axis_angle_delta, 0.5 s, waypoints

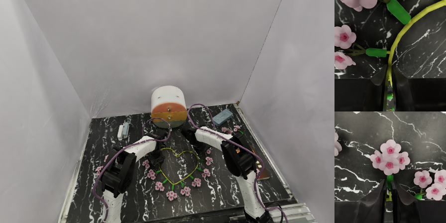R 387 -171 25, 20 -52 -83, -93 -36 0, 9. L 331 100 15, 12 5 -99, 40 -92 0, 5. Camera -93 58 892, 69 -4 -72, -8 -100 -3

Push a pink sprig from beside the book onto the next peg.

right position: -0.2 0.5 0.2; rotation: 0.78 0.27 0.57 1.7; gripper: 0.0
left position: 0.0 0.0 0.0; gripper: 0.0
